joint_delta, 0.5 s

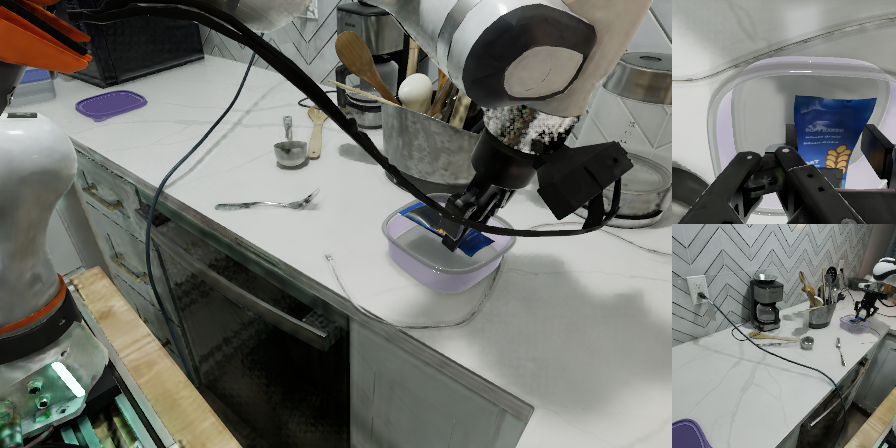R joints 84 -41 -112 -99 -24 106 -111, 481 -357 63, -2 27 -96, -100 2 2, 52. Camera 33 -603 430, 54 61 -58, 74 -67 -2

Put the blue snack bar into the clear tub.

R513464477482467554509460
